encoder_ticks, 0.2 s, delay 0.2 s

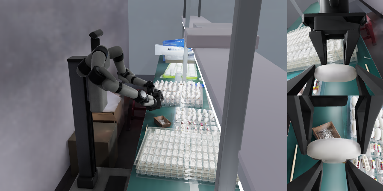R joints -43 69 -66 -111 17 -10 -31, 406 -104 170, 23 74 -64, 94 0 34, 32. L joints -9 40 -37 -117 6 -7 -44, 397 -79 196, 8 -97 -24, -94 1 -35, 58. Camera 496 -1753 859, -10 93 -34, 99 11 0
1554,2837,1299,785,2237,1940,1700,32,1945,2504,1631,722,2112,1966,1543,58

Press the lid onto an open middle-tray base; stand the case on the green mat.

1559,2836,1301,787,2232,1927,1701,26,1949,2496,1628,739,2103,1969,1542,53
